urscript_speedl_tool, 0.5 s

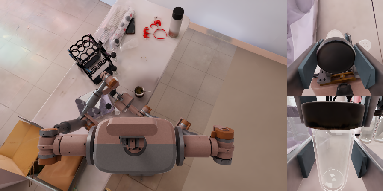R -253 1300 472, -77 5 63, 64 1 77, 39. L -253 1260 474, 0 100 0, 80 0 60, 43. Camera 1355, -1 94 33, 100 1 0

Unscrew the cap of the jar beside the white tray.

speedl(in_tool([0.000, 0.000, 0.000, 0.00, 0.00, -0.01]), a=5) # right
rq_move(255) # right
speedl(in_tool([0.001, -0.005, -0.015, 0.01, 0.00, -0.76]), a=5) # left
rq_move(255) # left
